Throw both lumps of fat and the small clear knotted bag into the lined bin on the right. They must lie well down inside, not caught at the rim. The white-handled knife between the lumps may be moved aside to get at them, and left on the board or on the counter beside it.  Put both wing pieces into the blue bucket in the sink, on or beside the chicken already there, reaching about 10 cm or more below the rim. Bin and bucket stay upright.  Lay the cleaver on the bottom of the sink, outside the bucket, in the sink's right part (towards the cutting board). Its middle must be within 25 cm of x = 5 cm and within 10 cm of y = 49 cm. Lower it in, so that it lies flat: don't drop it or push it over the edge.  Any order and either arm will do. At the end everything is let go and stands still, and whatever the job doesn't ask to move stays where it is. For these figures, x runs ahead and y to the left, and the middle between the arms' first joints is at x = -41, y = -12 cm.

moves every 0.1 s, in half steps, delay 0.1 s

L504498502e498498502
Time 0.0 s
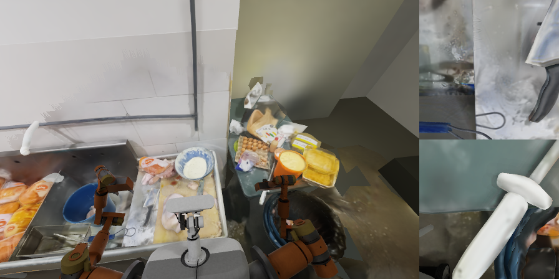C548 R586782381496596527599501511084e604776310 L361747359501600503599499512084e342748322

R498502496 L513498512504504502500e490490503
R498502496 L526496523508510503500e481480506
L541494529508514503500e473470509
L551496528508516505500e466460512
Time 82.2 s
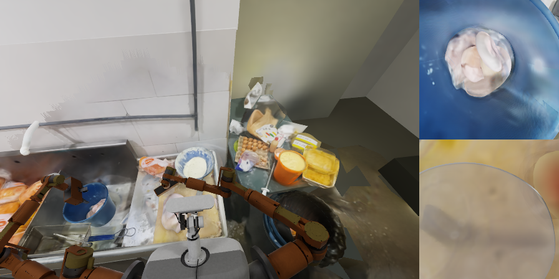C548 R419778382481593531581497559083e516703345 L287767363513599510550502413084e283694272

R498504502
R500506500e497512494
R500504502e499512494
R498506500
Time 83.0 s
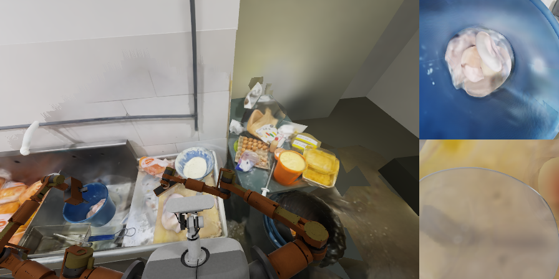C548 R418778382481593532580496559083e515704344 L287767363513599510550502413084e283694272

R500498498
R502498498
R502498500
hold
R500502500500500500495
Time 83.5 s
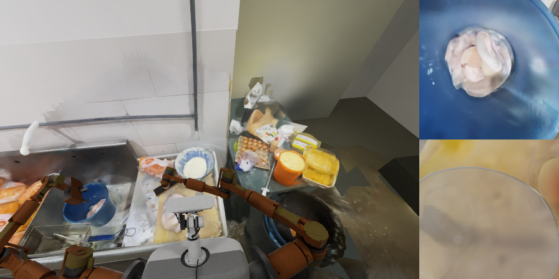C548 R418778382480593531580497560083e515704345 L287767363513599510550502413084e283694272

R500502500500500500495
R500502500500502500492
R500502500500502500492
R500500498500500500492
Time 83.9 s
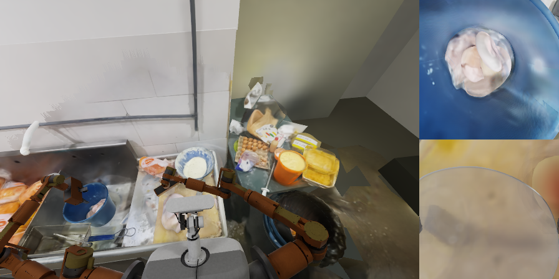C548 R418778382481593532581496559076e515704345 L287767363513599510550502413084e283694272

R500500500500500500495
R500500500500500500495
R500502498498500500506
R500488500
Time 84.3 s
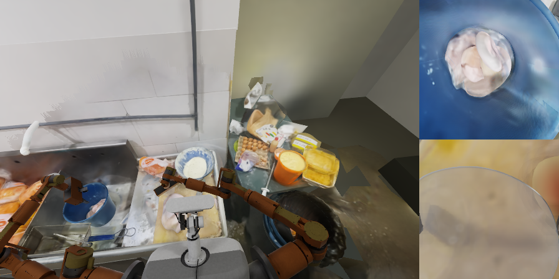C548 R418778382481593532581496559075e515704345 L287767363513599510550502413084e283694272

R500476500
R500450498
R498422500
R521412494500500504500
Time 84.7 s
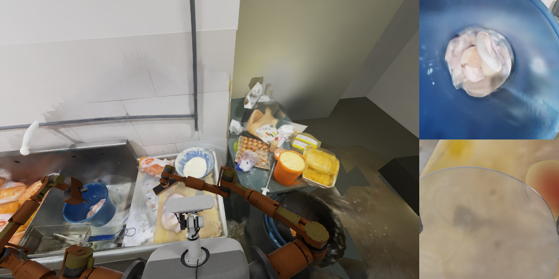C548 R418771381481593531580497559075e516702347 L287767363513599510550502413084e283694272

R542412485497502506500
R561420479495504508500
R575432476493504509500
R574434470493502511500
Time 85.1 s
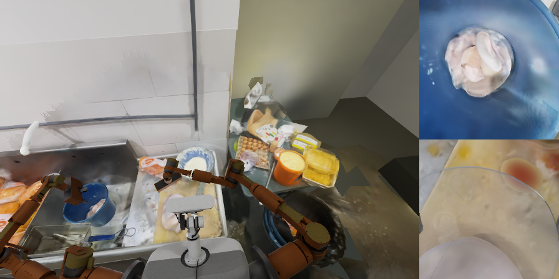C548 R428753377477593528582503558075e527699357 L287767363513599510550502413084e283694272

R579438477493504509500
R575438474495504509500
R576438472495504511500
R571440474493504509500
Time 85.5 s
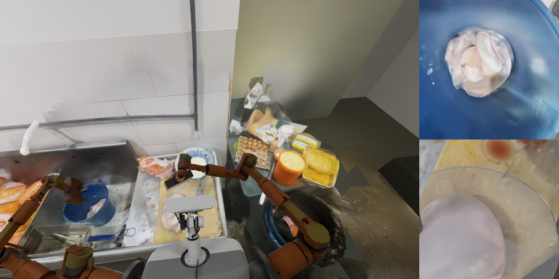C548 R444739370470592524583512555075e543699368 L287767363513599510550502413084e283694272

R563446479493504507500
R544464485497502506500
R527478489500500504500
R513490495
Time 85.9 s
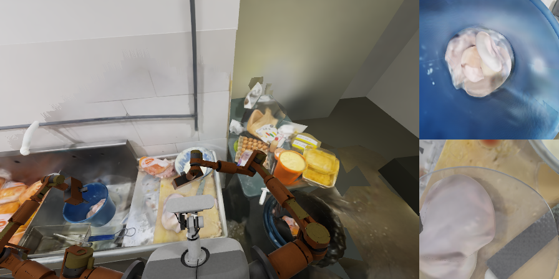C548 R456729366466592521583519553075e552699372 L287767363513599510550502413084e283694272

hold
hold
hold
R507502507498502500500e506500503
R528510523498508496500e523496509
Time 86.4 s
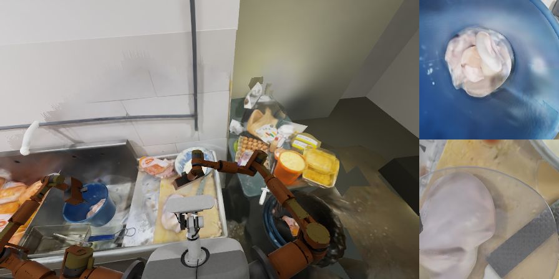C548 R457728365465591521583519553075e555698373 L287767363513599510550502413084e283694272

R557520545501516492500e546494517
R589526564501524490500e572490522
R618534578499530488500e596488527
R647538589500536486500e616484525
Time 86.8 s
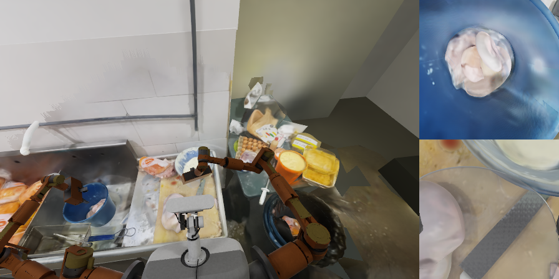C548 R471733376474593525590514540075e566697377 L287767363513599510550502413084e283694272

R677540590498542484500e635478519
R702540587498548482500e650474511
R723536575498552480500e659470498
R739532555496556479500e667466483
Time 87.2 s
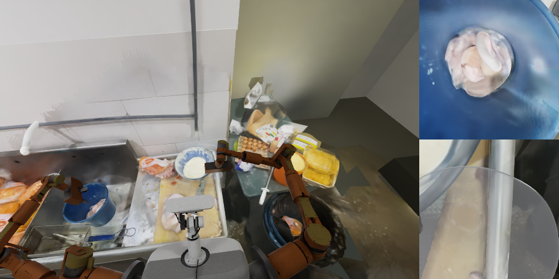C548 R510741394495596529600503508075e595692379 L287767363513599510550502413084e283694272

R752528534496560481500e673466465
R760522513496562481500e675464447
R757518485494562481500e669464430
R750514458492562481500e661464413
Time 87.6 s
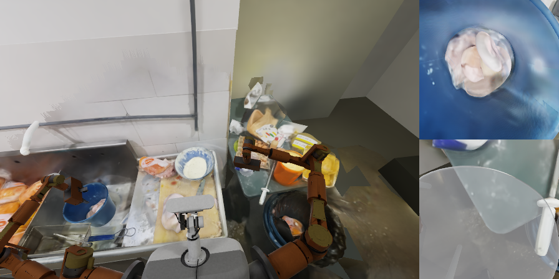C548 R564747399521595522592488464075e631684371 L287767363513599510550502413084e283694272

R735510432492562483500e648466400
R717506412494562485500e637470389
R693504397493558487500e620474383
R668502388491554489500e602478381
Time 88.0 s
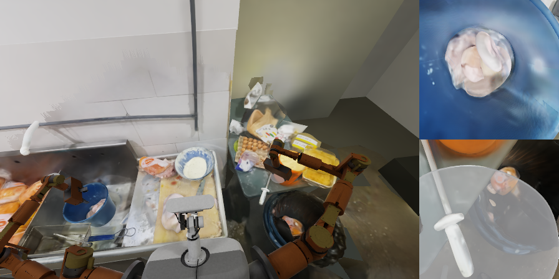C548 R612750384538592502564475428075e661678350 L287767363513599510550502413084e283694272

R640500385491550491500e583482387
R609500390493544491500e566486395
R586500401493538493500e550488409
R564500417494530495500e537492422
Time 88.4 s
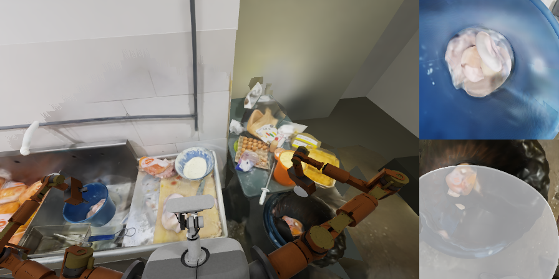C548 R640750360542589482533467412075e678674327 L287767363513599510550502413084e283694272

R541500438496522496500e524494444
R524500464496512498500e514498467
R508500487e506500487
hold
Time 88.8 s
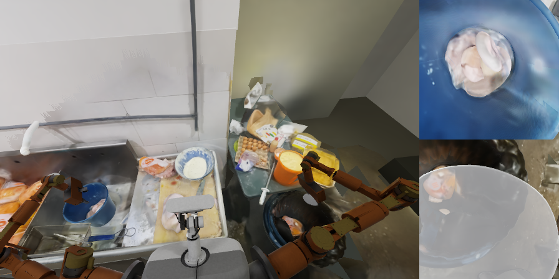C548 R648750349541587474520463409075e683673317 L287767363513599510550502413084e283694272

hold
hold
hold
R500500500500500500514
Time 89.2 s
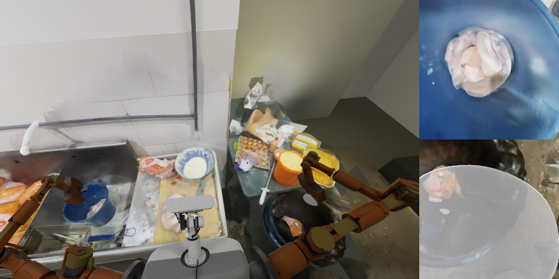C548 R648750348541587473520463409075e683673316 L287767363513599510550502413084e283694272

R500500500500500500509
hold
hold
hold
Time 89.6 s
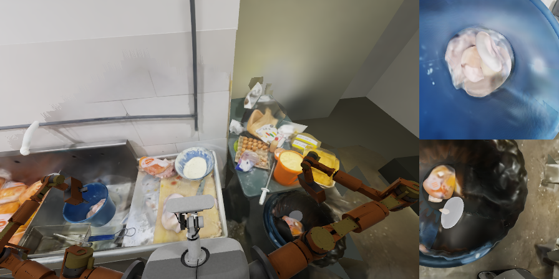C548 R648750348541587473520463409083e683673316 L287767363513599510550502413084e283694272

hold
hold
hold
hold
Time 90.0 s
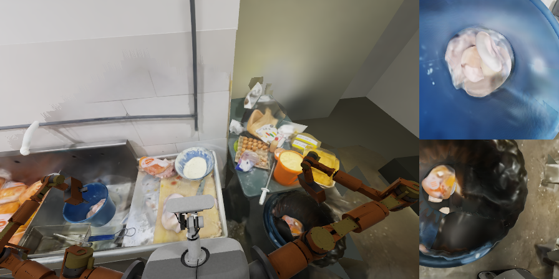C548 R648750348541587473520463409083e683673316 L287767363513599510550502413084e283694272

hold
hold
hold
hold
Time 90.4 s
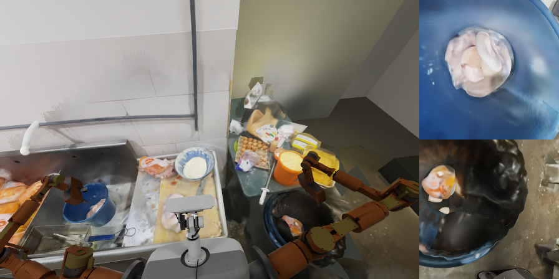C548 R648750348541587473520463409083e683673316 L287767363513599510550502413084e283694272

hold
hold
hold
hold
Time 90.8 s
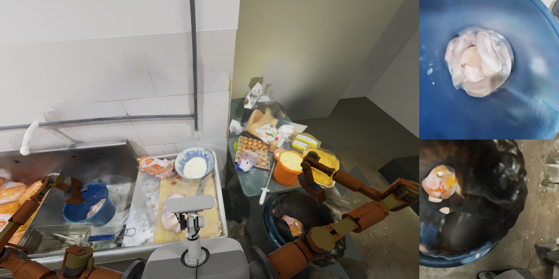C548 R648750348541587473520463409083e683673316 L287767363513599510550502413084e283694272

done
